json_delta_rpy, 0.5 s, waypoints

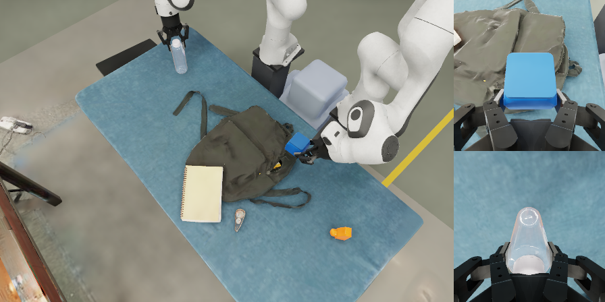R 409 -474 163, 8 20 -98, -93 36 0, 47. L 375 240 166, 7 -62 -78, -99 -12 1, 60. Camera 907 426 1093, -30 -35 -89, -75 66 0

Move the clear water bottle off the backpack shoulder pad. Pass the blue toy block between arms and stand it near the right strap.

{"right": {"position": {"x": 14.4, "y": -15.7, "z": -20.0}, "rotation": {"roll": -0.4, "pitch": 0.2, "yaw": 0.1}, "grip": 0.08}, "left": {"position": {"x": 1.5, "y": -59.1, "z": 3.0}, "rotation": {"roll": 0.6, "pitch": -0.6, "yaw": -2.7}, "grip": 0.23}}
